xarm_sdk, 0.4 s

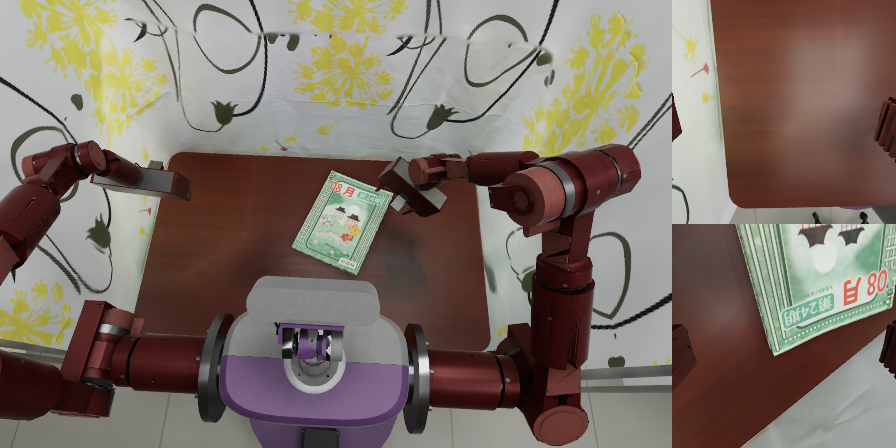R 472 -172 135, 18 29 -94, 49 80 34, 92. L 372 374 310, 27 2 -96, -7 -100 -4, 92. Camera -33 -27 1157, 38 1 -92, 5 -100 1
right.set_servo_cartesian([472.0, -171.7, 135.3, 159.9, -0.1, 148.4])
right.set_gripper_position(850)
left.set_servo_cartesian([371.7, 374.4, 309.9, -177.7, -15.7, -4.6])
left.set_gripper_position(850)

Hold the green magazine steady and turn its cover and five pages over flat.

right.set_servo_cartesian([474.7, -105.7, 96.8, 154.3, -0.1, 158.8])
